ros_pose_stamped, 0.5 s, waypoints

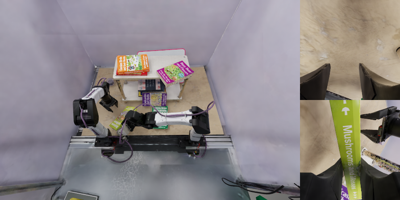R 128 157 167, 22 72 -66, 45 52 72, 24. L 255 297 52, 2 3 -100, 79 -62 0, 50. Camera -176 -3 952, 49 1 -87, 0 -100 -1
right_pose: {position: {x: 0.1280, y: 0.1573, z: 0.1668}, orientation: {x: 0.260, y: 0.872, z: 0.414, w: 0.003}}
right_gripper: {position: 0.0241}
left_pose: {position: {x: 0.2546, y: 0.2969, z: 0.0517}, orientation: {x: -0.900, y: -0.437, z: -0.014, w: 0.007}}
left_gripper: {position: 0.0499}

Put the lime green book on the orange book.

right_pose: {position: {x: 0.1308, y: 0.1578, z: 0.2733}, orientation: {x: 0.296, y: 0.817, z: 0.484, w: 0.105}}
right_gripper: {position: 0.0000}
left_pose: {position: {x: 0.2547, y: 0.2969, z: 0.0518}, orientation: {x: -0.900, y: -0.437, z: -0.014, w: 0.007}}
left_gripper: {position: 0.0509}
